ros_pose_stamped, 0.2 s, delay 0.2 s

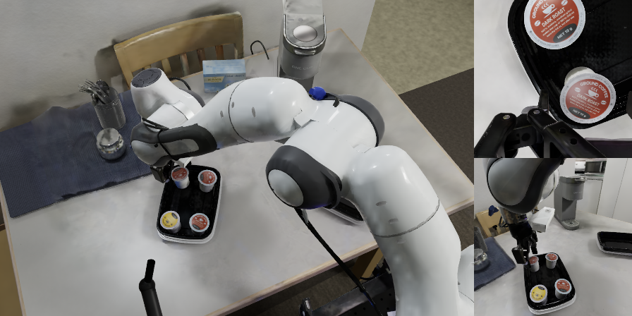R 641 242 58, -12 -7 -99, -50 87 0, 73. Camera -49 413 1159, 50 -25 -83, -45 -89 0
pose: {position: {x: 0.6412, y: 0.2421, z: 0.0577}, orientation: {x: 0.257, y: -0.964, z: 0.016, w: 0.068}}
gripper: {position: 0.0735}

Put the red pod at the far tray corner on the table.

pose: {position: {x: 0.6411, y: 0.2421, z: 0.0577}, orientation: {x: 0.257, y: -0.964, z: 0.017, w: 0.068}}
gripper: {position: 0.0295}
